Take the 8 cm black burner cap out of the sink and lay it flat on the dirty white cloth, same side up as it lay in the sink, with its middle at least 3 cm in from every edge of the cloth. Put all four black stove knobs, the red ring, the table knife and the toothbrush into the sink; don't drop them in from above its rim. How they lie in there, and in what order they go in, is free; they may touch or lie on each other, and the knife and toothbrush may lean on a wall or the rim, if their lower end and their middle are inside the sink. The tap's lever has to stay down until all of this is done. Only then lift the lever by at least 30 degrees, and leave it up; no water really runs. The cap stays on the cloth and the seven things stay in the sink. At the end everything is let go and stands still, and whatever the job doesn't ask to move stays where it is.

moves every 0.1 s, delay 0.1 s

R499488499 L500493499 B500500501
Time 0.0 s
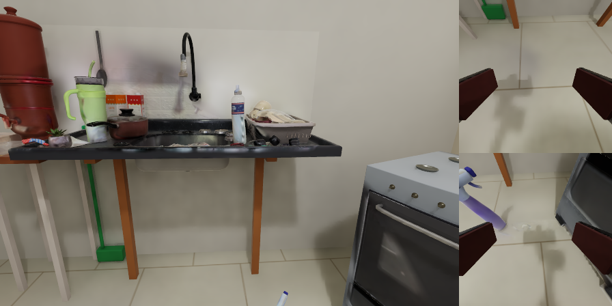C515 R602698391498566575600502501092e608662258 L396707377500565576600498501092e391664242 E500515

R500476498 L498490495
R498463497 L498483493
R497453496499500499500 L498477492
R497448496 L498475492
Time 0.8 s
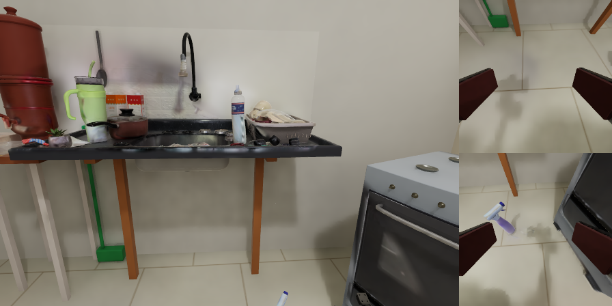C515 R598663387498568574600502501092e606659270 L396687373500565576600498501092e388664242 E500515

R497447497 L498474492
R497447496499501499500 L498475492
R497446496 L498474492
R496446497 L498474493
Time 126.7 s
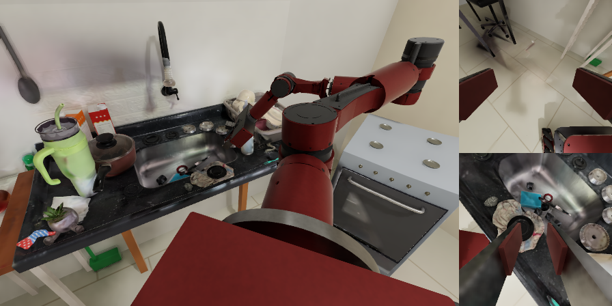C537 R502616421444581518518490598029e615547381 L358684179430565529536498593092e480656127 E431537

R538472483503492504500
R532477486503494503500
R526482489502495502500
R513490494
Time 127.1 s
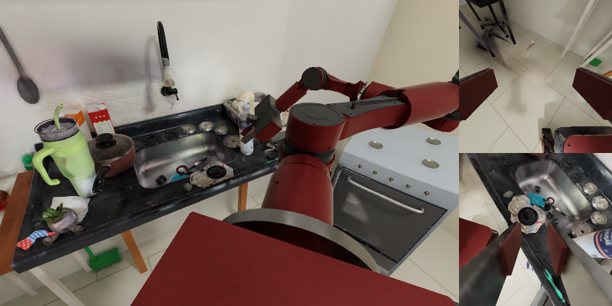C537 R516605414439578515506486599029e626552361 L358684179430565529536498593092e480656127 E431537

R503498499
hold
hold
R503504504501499498500e499497502
R513516514504496491500e496485508
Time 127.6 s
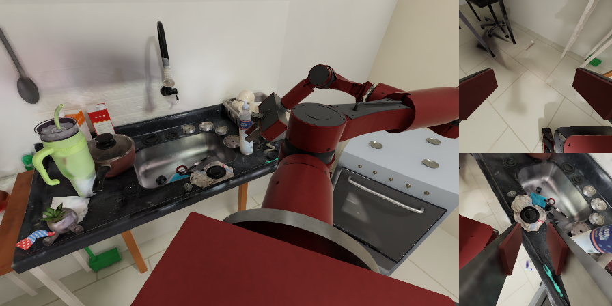C537 R519604414438577514505485599029e627552359 L358684179430565529536498593092e480656127 E431537

R526531525507492483500e491472517
R537542531508488477500e485464524
R547546534507485473500e480462528
R553545532506484472500e477464530
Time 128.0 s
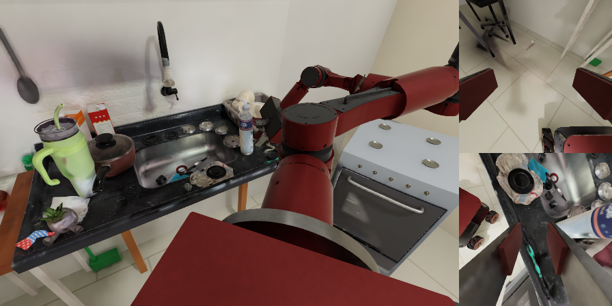C537 R531617425459590516484476596029e622542366 L358684179430565529536498593092e480656127 E431537

R553539527504484473500e476469527
R545529520502486478500e480478522
R528517512501491487500e487488513
R511506503500497495500e495496504
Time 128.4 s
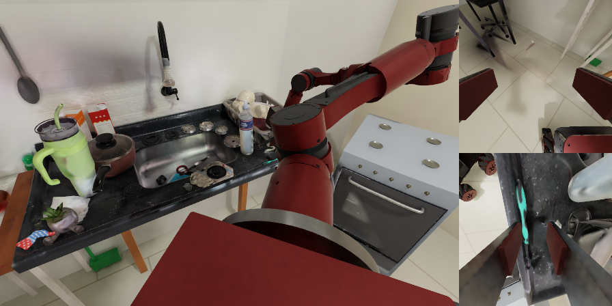C537 R551632436489598516456481588029e614530376 L358684179430565529536498593092e480656127 E431537

R502501500
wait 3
R500502500
R500503500
R500503500
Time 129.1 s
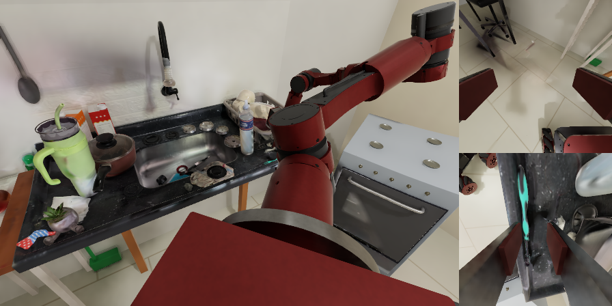C537 R553633436492598515454483587029e613529377 L358684179430565529536498593092e480656127 E431537

R500502501
R499502501
R499503501
R500502500
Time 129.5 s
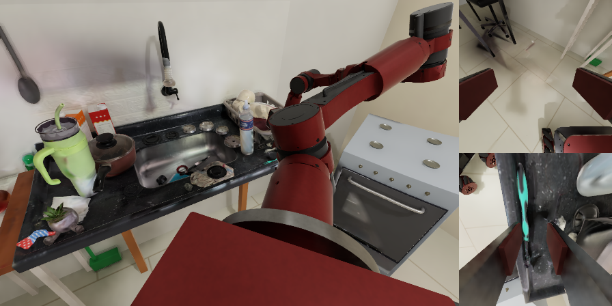C537 R553634437492598515454483587029e612530378 L358684179430565529536498593092e480656127 E431537

R500502500
R500503501
R500503501
R499502500
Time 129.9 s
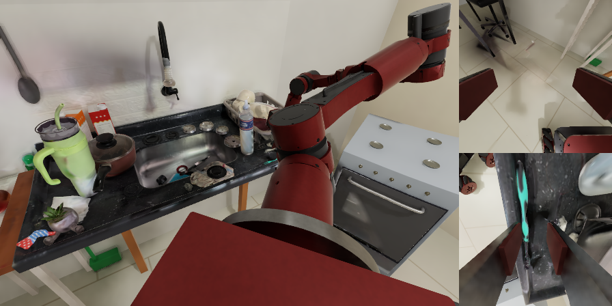C537 R553635437492598515454483587029e612530378 L358684179430565529536498593092e480656127 E431537

R499502500
R500503501
R500502501
R499502500
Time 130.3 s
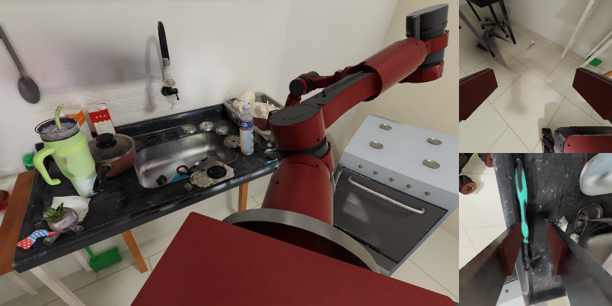C537 R553636437492598515454483587029e612530379 L358684179430565529536498593092e480656127 E431537

R499503500
R500503501
R500503501
R500502500
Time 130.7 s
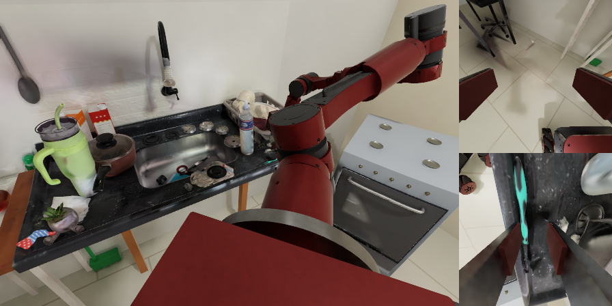C537 R553637437492598515454483587029e612530379 L358684179430565529536498593092e480656127 E431537

R499502500
R499502501
R500502501
R500503500
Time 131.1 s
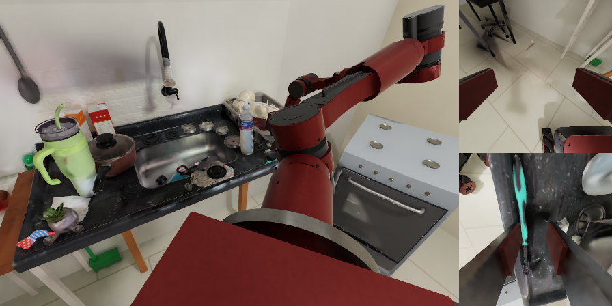C537 R553638437492598515454483587029e611531380 L358684179430565529536498593092e480656127 E431537

R500503500
R499502501
R499503501
R500503500
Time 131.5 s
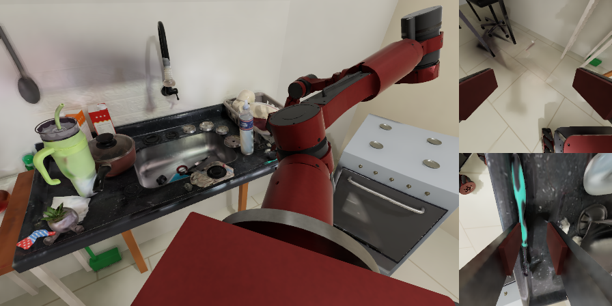C537 R553639438492598515454483587029e611531380 L358684179430565529536498593092e480656127 E431537

hold
R499502501
R499503501
R500503500
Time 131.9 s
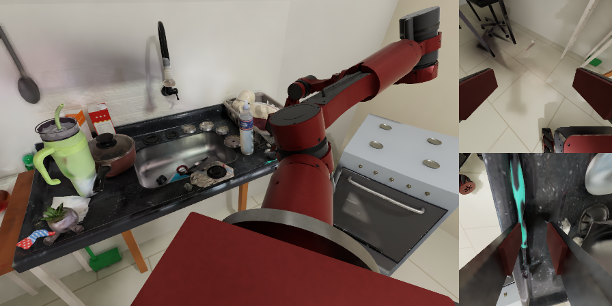C537 R553640438492598515454483587029e611531381 L358684179430565529536498593092e480656127 E431537

R500503500
R500503501
R499502501
hold
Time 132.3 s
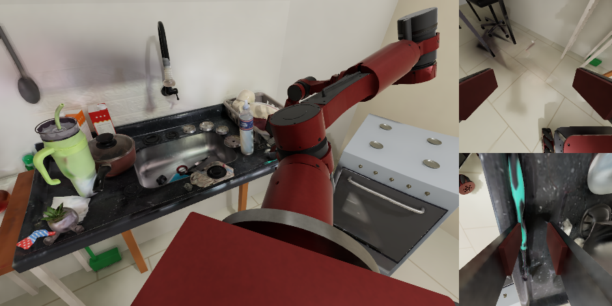C537 R553641438492598515454483587029e611532381 L358684179430565529536498593092e480656127 E431537

R500502500
R500503500
R500502500
R500502500
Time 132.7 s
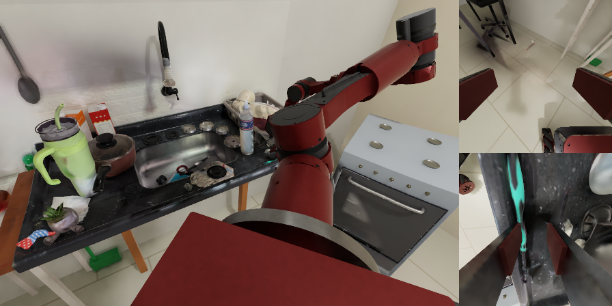C537 R552642438492598515454483587029e610532382 L358684179430565529536498593092e480656127 E431537

R500503500
R500503500
R500502500
R499502500
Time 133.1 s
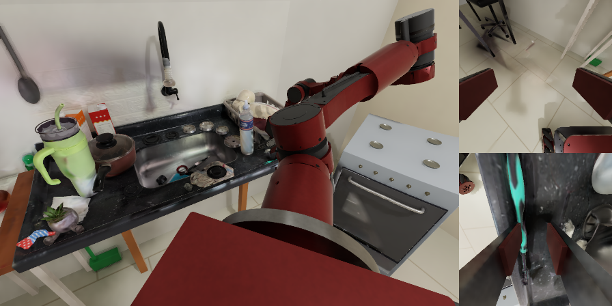C537 R553642438492598515454483587029e610532382 L358684179430565529536498593092e480656127 E431537

R499502500
R500503500
R500503500
R500502500
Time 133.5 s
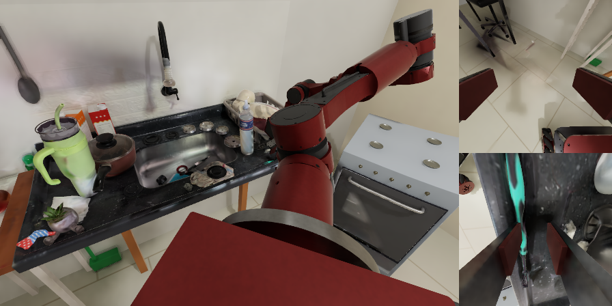C537 R552643438492598515454483587029e610532382 L358684179430565529536498593092e480656127 E431537

R500502500
R500502500
R500503500
R500503500
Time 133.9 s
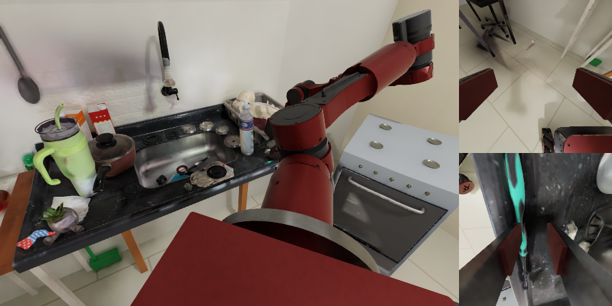C537 R552644438492598515454483587029e610533383 L358684179430565529536498593092e480656127 E431537

R500500500
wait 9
R499500501
R498500503
R498500505
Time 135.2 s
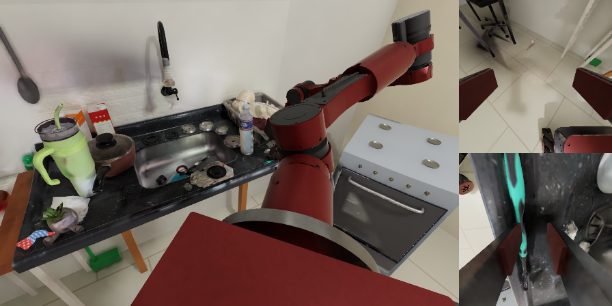C537 R552644439492598515454483587029e610533383 L358684179430565529536498593092e480656127 E431537

R497500505
R497500504
R497500504
R497501505
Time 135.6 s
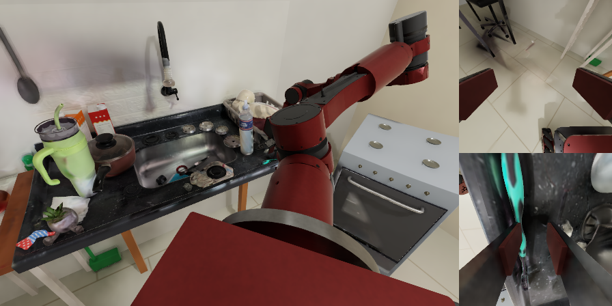C537 R551644440492598515454483587029e609533384 L358684179430565529536498593092e480656127 E431537

R498500505
R497500505
R497500505
R498495502
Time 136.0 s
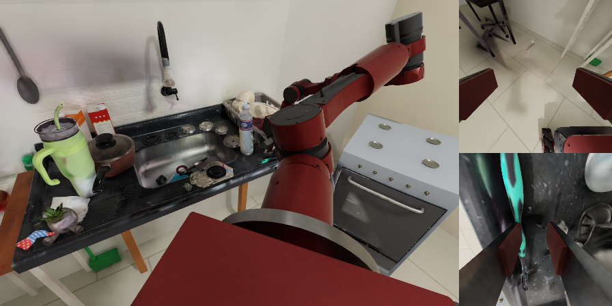C537 R550644442492598516454482587029e608534386 L358684179430565529536498593092e480656127 E431537

R499491500
R501494499
R502498497
R502498496
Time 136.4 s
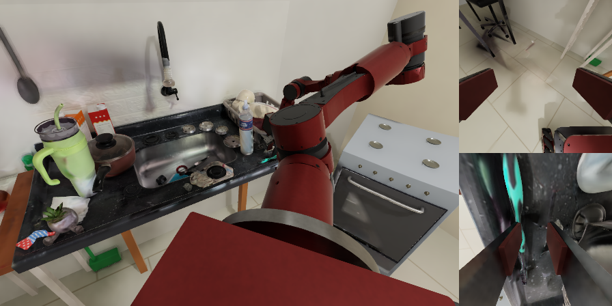C537 R550642443492598516454482587029e608533385 L358684179430565529536498593092e480656127 E431537

R501498497
R501500498
R501500498
R501499498
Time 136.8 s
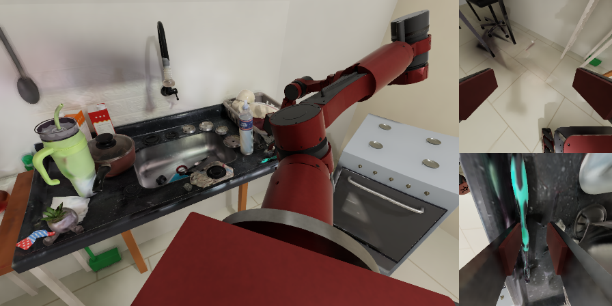C537 R551641441492598515454482587029e609533384 L358684179430565529536498593092e480656127 E431537

R501500498
R501500498
hold
R501499499
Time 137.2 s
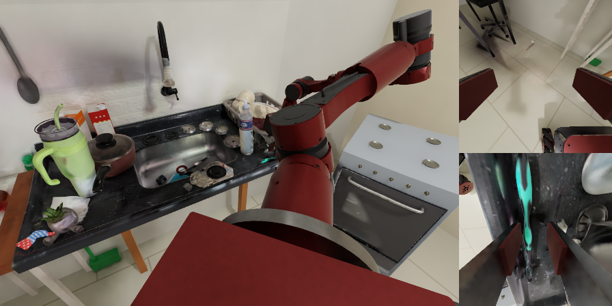C537 R551641440492598515454482587029e610533383 L358684179430565529536498593092e480656127 E431537

R501499498
R501500498
R501500498
hold
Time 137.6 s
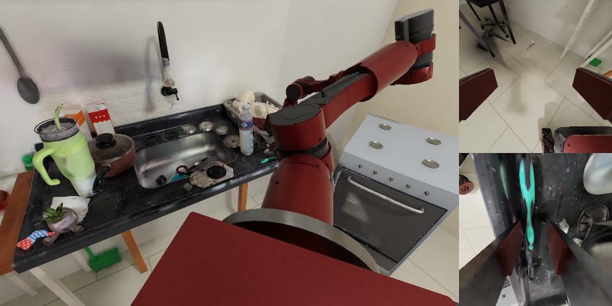C537 R552641439492598515454482587029e610532382 L358684179430565529536498593092e480656127 E431537

R501499499
R500499498
hold
hold
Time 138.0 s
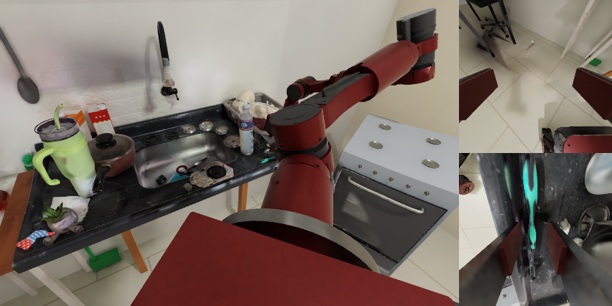C537 R552641439492598515454482587029e611532382 L358684179430565529536498593092e480656127 E431537

R500501500
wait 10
R501499498500500500493
R502498496500500500493
R501501498
R500504500
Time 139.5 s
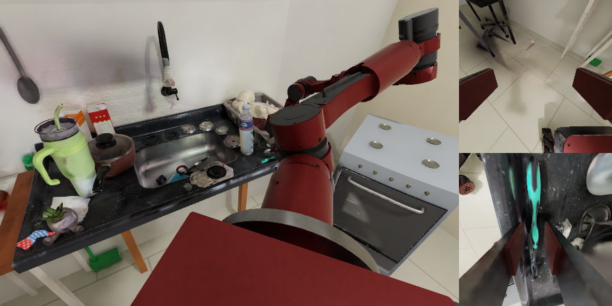C537 R552640438492598516454482587023e611532381 L358684179430565529536498593092e480656127 E431537

R500505501
R499505501
R499505501
R500505501
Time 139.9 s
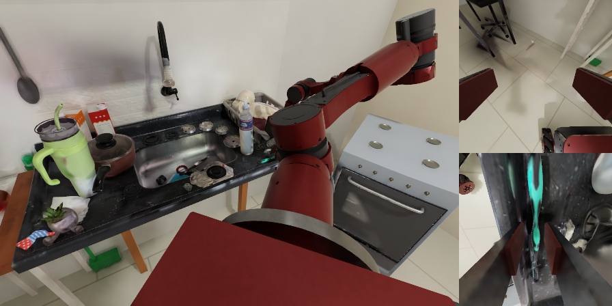C537 R552642438492598515454483587023e610532382 L358684179430565529536498593092e480656127 E431537

R500505501
R499505500
R499505500
R499505501
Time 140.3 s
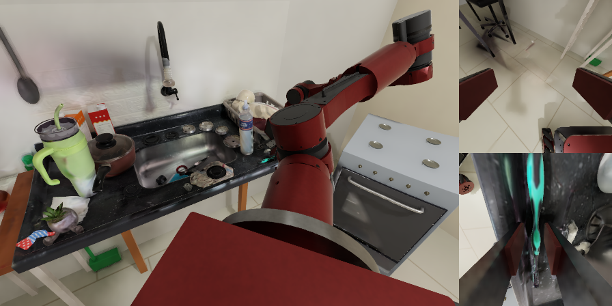C537 R552644438492598515454483587023e610533383 L358684179430565529536498593092e480656127 E431537

R500504501
R500503501
R500503501
R499504500
